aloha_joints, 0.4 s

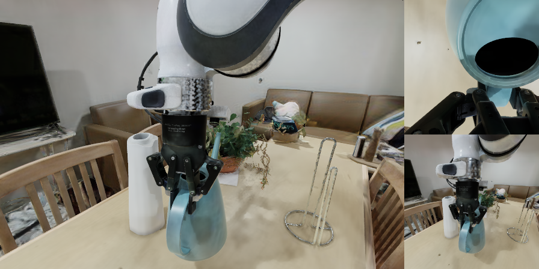R joints 5 41 28 -86 -9 121 -94, 604 350 215, -12 14 -98, -83 -56 2, 26. Camera 353 495 458, 75 -56 -35, -60 -80 0
[0.094, 0.717, 0.481, -1.507, -0.156, 2.105, -1.643, 0.31]

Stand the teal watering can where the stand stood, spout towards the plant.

[0.096, 0.781, 0.479, -1.539, -0.201, 2.200, -1.690, 0.00]
